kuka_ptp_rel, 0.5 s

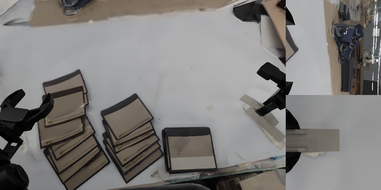R joints 21 -132 16 -103 -89 36 29, 344 -525 67, 1 0 -100, 52 -86 0, 41. L joints -1 9 28 -148 -1 70 -46, 474 322 207, 93 -28 -25, -28 -96 2, 94. Camera 149 4 720, 45 -6 -89, -14 -99 0

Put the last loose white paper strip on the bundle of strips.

R: PTP_REL {A1 -5.53, A2 -0.21, A3 8.59, A4 -1.36, A5 -8.17, A6 0.96, A7 -4.35}
R: GRIP(33.8)
